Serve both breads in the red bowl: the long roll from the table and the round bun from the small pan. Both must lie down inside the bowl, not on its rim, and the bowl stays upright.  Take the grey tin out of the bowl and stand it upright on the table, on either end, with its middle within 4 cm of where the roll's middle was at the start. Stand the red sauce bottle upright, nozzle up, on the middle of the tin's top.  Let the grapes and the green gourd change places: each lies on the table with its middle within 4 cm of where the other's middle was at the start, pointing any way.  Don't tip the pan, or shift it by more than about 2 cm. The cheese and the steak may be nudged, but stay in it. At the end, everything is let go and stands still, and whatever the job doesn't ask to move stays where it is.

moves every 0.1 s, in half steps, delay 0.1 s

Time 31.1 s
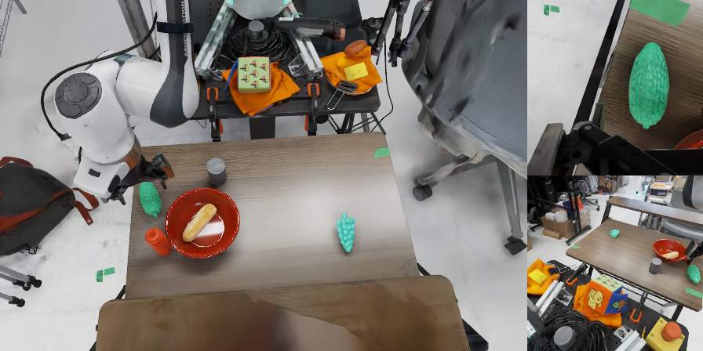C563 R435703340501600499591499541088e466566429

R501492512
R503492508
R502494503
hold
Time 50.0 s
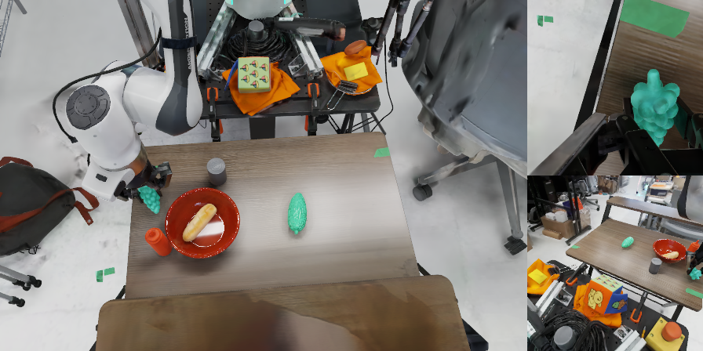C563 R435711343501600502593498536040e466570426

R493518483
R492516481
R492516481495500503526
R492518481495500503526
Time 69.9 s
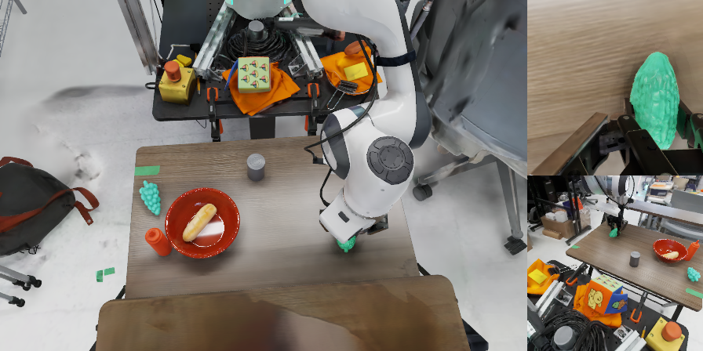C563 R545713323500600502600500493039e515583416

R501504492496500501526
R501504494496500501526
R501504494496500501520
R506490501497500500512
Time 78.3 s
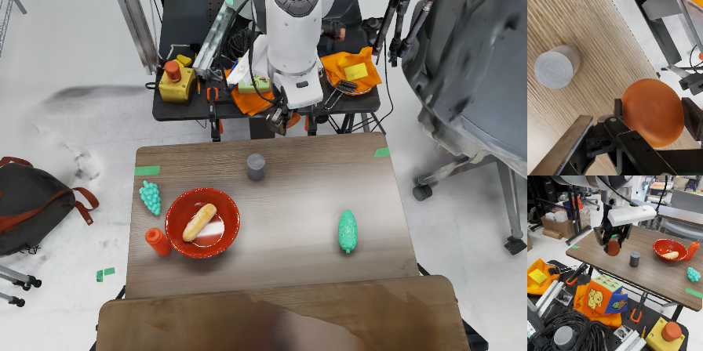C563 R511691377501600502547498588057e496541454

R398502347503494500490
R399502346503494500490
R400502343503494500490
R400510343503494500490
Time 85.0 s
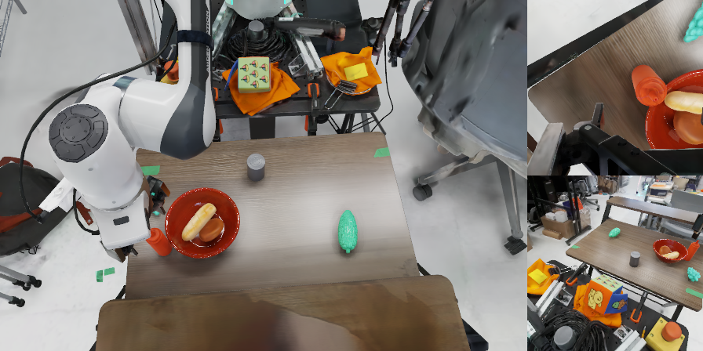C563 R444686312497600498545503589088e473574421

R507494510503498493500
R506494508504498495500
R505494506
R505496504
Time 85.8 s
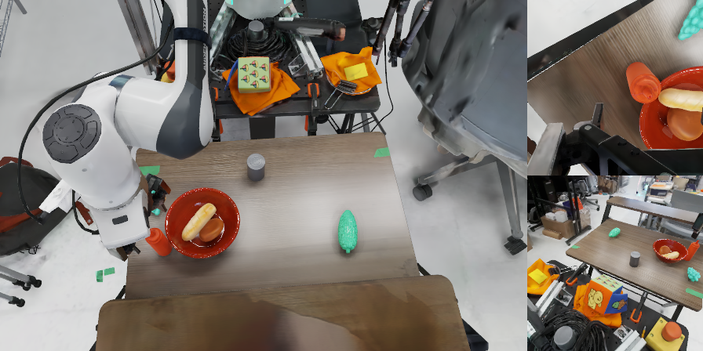C563 R445685313500600500544500590088e473574421

hold
R500512503
R497526502
R497552502
R495576503
R494582499498500501492
R493576493496500501492
R492558489494500502486
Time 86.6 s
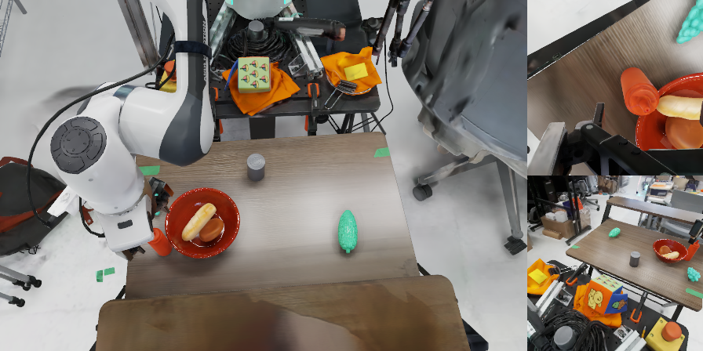C563 R445693315501600503544497590083e472577419

R492542486494500502492
R494526485492500503485
R493518483494500505492
R494514485494500505486
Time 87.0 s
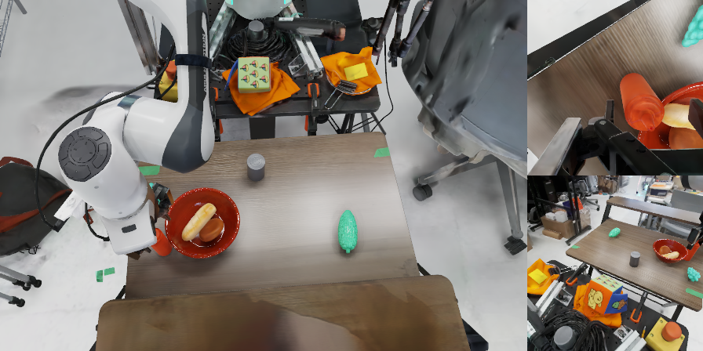C563 R445698316502600503544497590067e472579418

R494514485495500503493
R494514485495500503486
R494514485495500503492
R495514486495500503460
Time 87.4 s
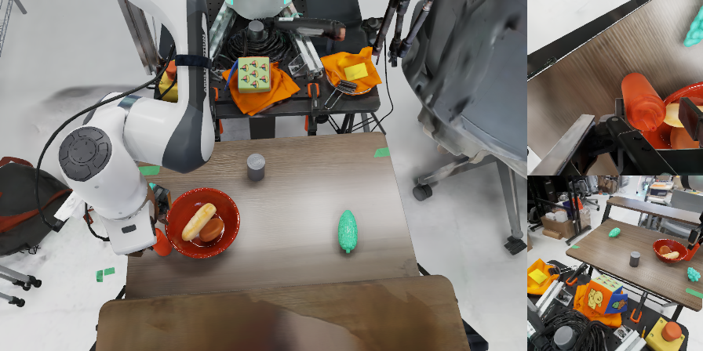C563 R445698315501600502544498590051e471580418

R496512491497500502460
R497508495500500503460
R498502497500500503464
R494492505500500503466
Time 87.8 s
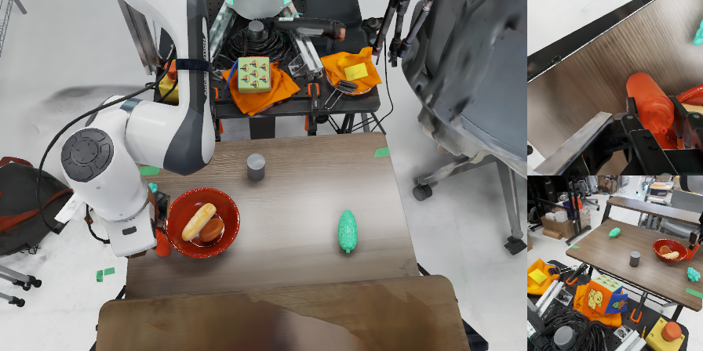C563 R445699314501600500544500590033e471580418

R490478510500500503466
R481448521501500502466
R473416534
R468376552
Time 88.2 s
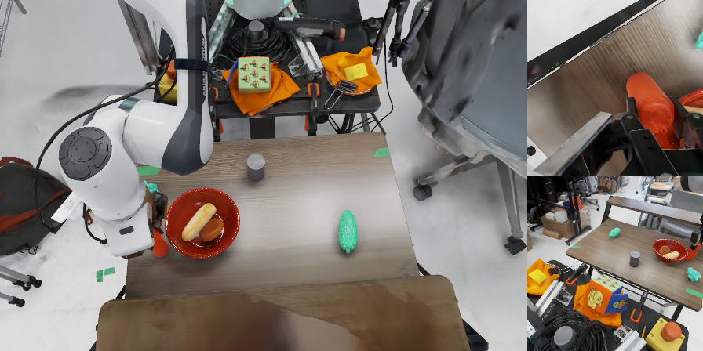C563 R444698313500600499544501590033e471580418

R470350575
R497356598506498498490
R526372612506498495490
R577414627506498495490
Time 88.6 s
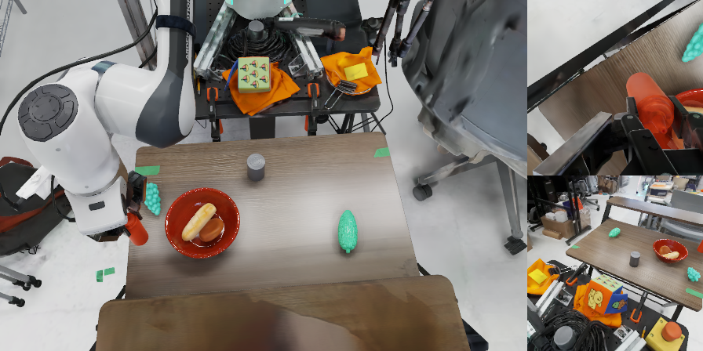C563 R437680316498600497545504589033e472569425

R616448634508498494490
R648480638506500495490
R664498633
R670508634
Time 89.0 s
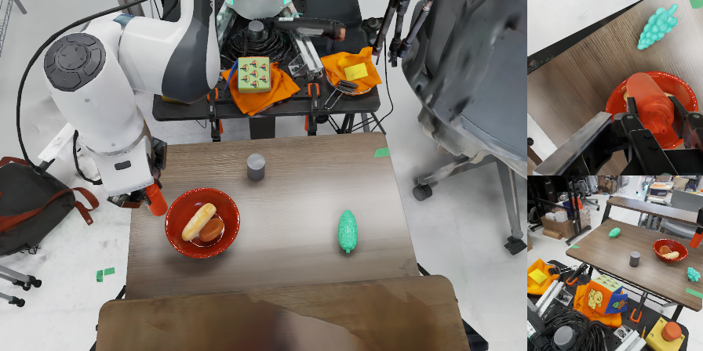C563 R450672329499600499543501590033e477556435

R667510634
R660508634
R652508632
R631506625
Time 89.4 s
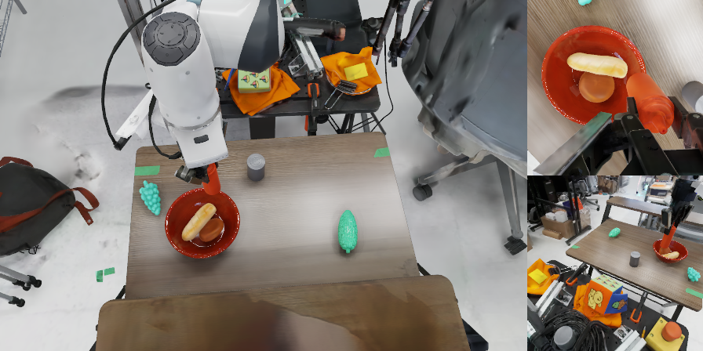C563 R473676341500600500543500590033e484549442

R613506616
R577502597
R550502580
R523496560
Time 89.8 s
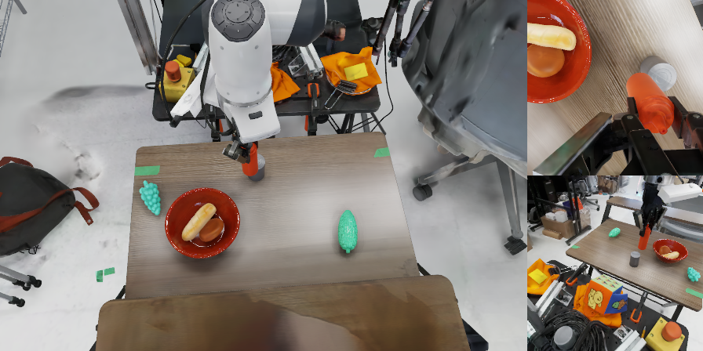C563 R493679354501600500543500590033e490544449

R509494543
R502492533
R501490529
R500490527
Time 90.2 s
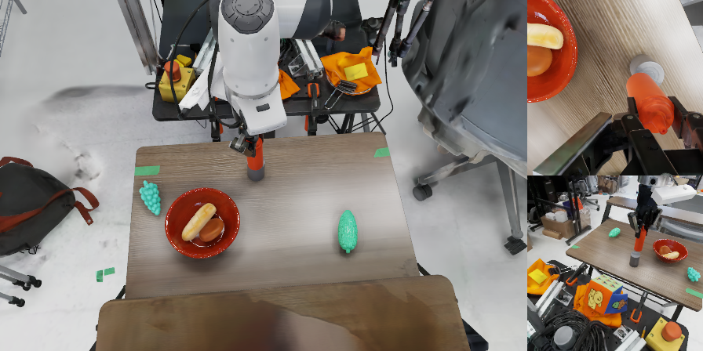C563 R495680357500600500543500590033e491542451

R501490526
R500490524
R500492517
R500496510
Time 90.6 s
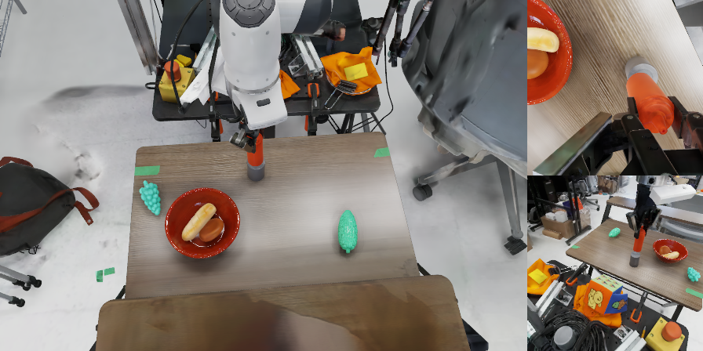C563 R495679360500600500544500590033e492541453

hold
hold
R498504497
R498504494
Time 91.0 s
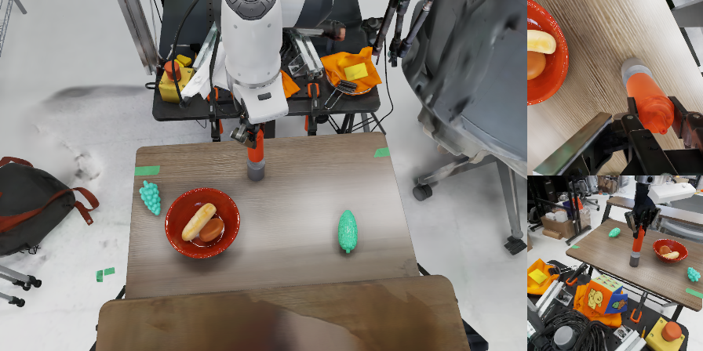C563 R495678361500600499544501590033e492541455

R499504496
R499504496
R501504494
R501504494
R501504494
R499504496
R499502496
R499500496
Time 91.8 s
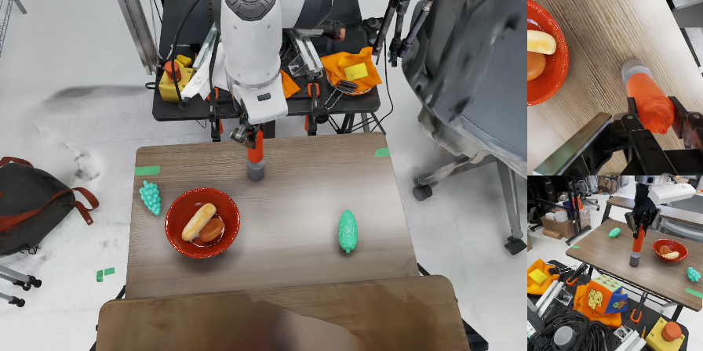C563 R495678361500600500544501590033e492541455

R499500496
R499500496
hold
hold
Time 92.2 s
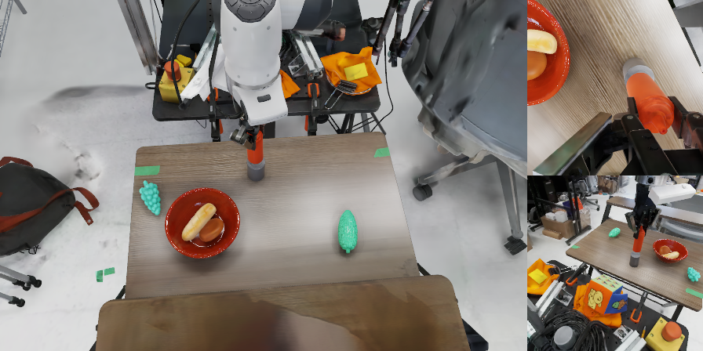C563 R495678361500600499544501590033e492541454

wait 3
R501508504
R502516506
R502524506
R501530504
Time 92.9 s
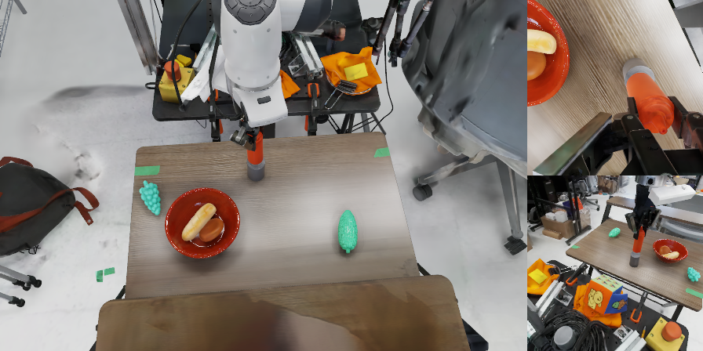C563 R495679361500600500544500590033e492541453

R502528503
R500524503
R500514503
R500508503
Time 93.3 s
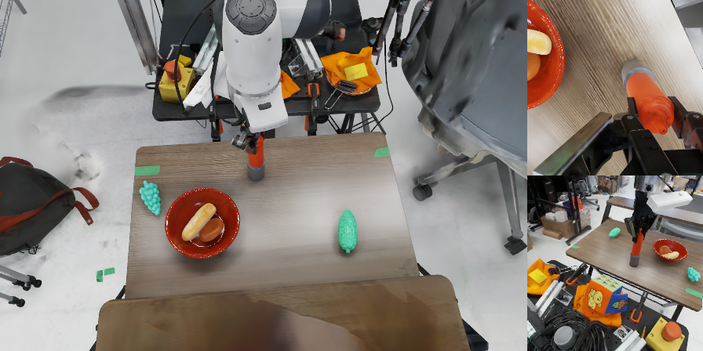C563 R495683361500600500544500590033e491543451

hold
hold
hold
R498500501499500498537
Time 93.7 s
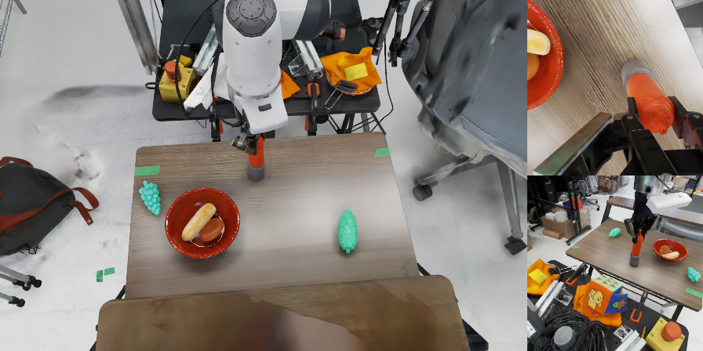C563 R496684361500600500544500590033e491543450

R498500504500500500537
R498500504500500500537
R498500504500500500529
R501484504500500500539
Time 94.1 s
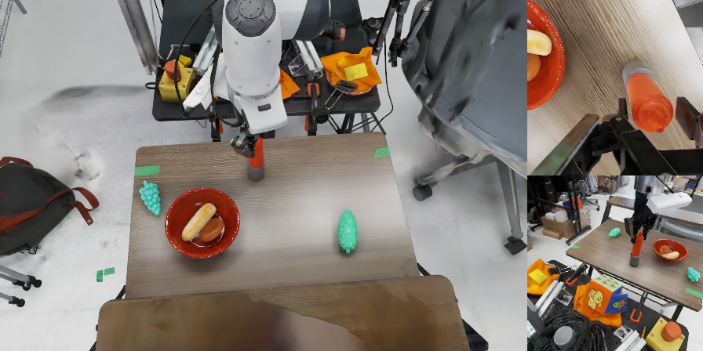C563 R495684361500600500544500590053e491543450

R501468504500500500530
R501426509500500500522
R502386516500500500514
R504368546502500499505
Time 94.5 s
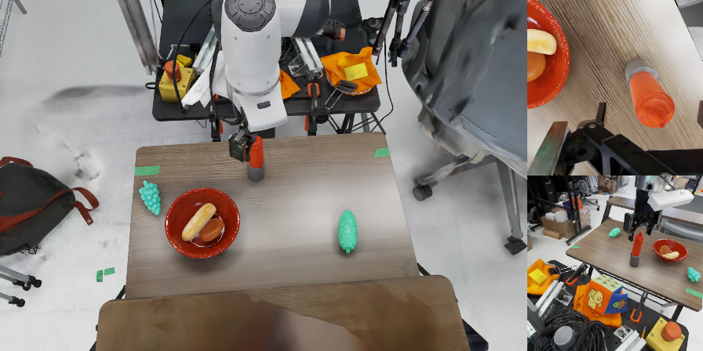C563 R495682360500600499544501590083e491542451

R506366574
R510396586
R510426589505496497500
R511458571505496497500
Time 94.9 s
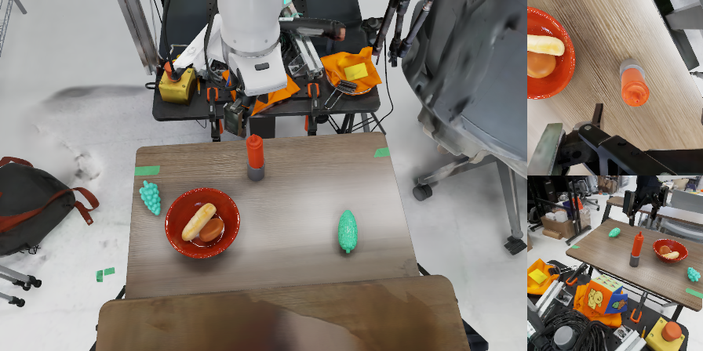C563 R494665364499600498545503589088e494537466

R513480549505496497500
R513490532506498495500
R514494522506498495500
R514494517505498494500
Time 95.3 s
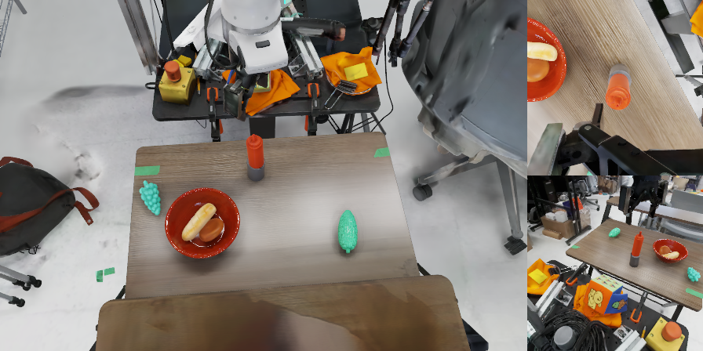C563 R494661370498600497545503589088e495535474

R514492517505498494500
R512492513505498497500
R506490508
R502492503
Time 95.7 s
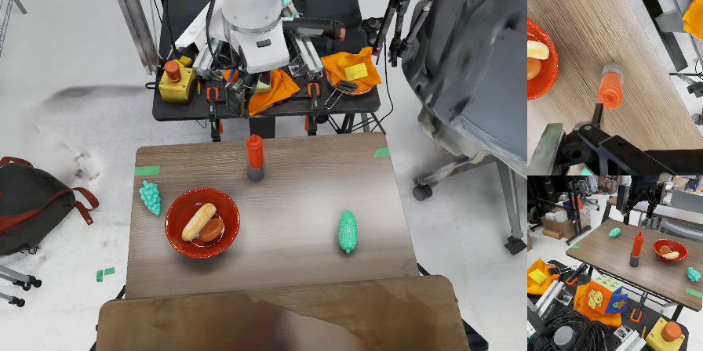C563 R495661372500600500544501590088e496535475

R500496500
hold
hold
hold
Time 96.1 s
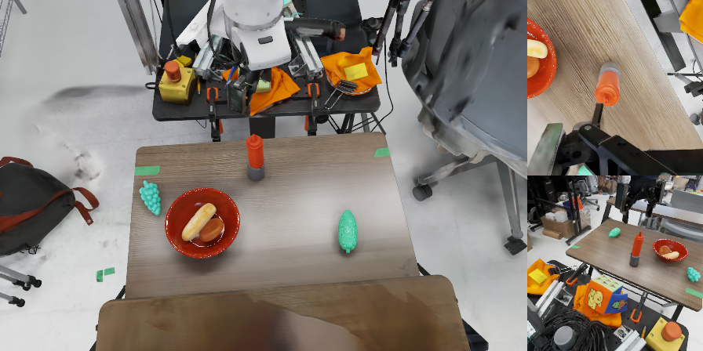C563 R496660373500600500544500590088e496535476

hold
hold
hold
hold
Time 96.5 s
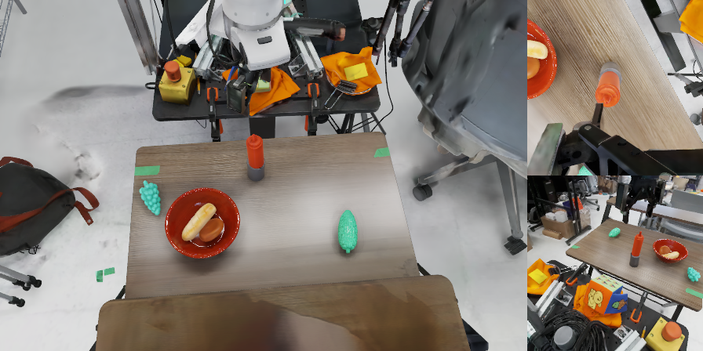C563 R495660373500600500544500590088e496535476

hold
hold
hold
hold
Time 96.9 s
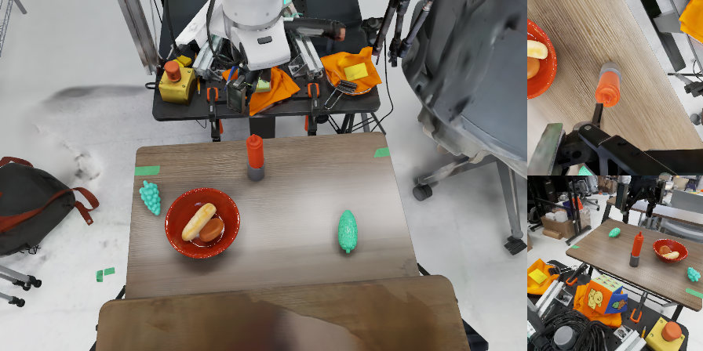C563 R495660373500600500544500590088e496535476

hold
hold
hold
hold
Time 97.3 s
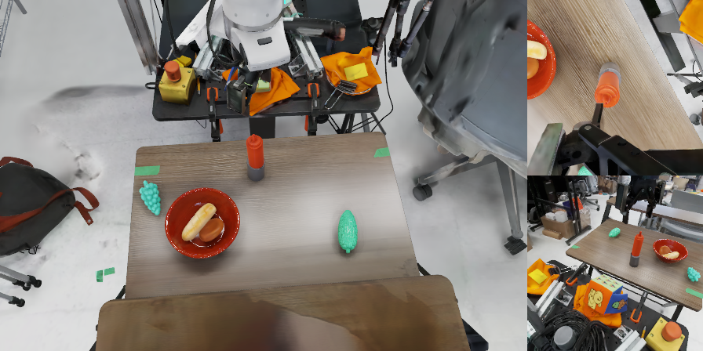C563 R495660373500600500544500590088e496535475

done
